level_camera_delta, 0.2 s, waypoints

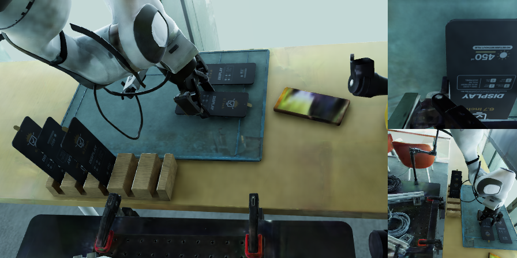R -102 697 667, 31 95 -3, 17 -3 99, 72. Camera 714, -14 75 64, 98 19 0

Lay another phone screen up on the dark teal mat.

R509504500497498497459
